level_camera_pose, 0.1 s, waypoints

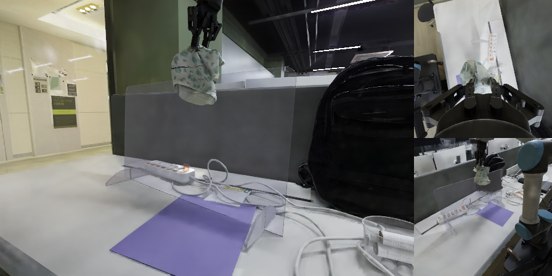R -23 -201 653, -23 96 14, 62 4 78, 35. Camera 295, 0 13 99, 100 -1 0
R494450413477596514562504578035

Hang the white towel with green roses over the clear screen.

R498451419472596507562512578001
